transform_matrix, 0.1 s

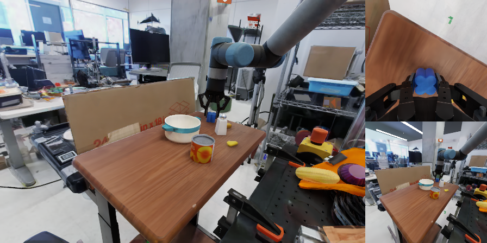R 641 -222 30, 0 0 -100, -85 -53 0, 34. Camera 256 416 282, 60 -70 -38, -74 -67 7
matrix: 0.528 -0.849 0.004 0.641 -0.849 -0.528 0.002 -0.222 0.000 -0.004 -1.000 0.030; gripper: 0.034

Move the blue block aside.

matrix: 0.528 -0.849 0.003 0.641 -0.849 -0.528 0.002 -0.221 0.000 -0.004 -1.000 0.029; gripper: 0.050
